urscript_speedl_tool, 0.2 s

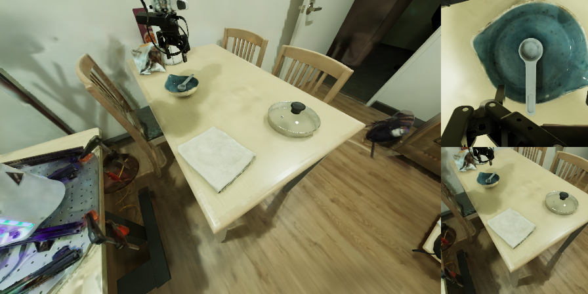R -205 260 734, 2 100 2, -91 1 42, 88. Camera 405, 0 78 62, 100 0 0

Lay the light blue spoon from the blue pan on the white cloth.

speedl(in_tool([-0.046, 0.017, 0.076, -0.03, 0.03, -0.13]), a=5)
rq_move(0)
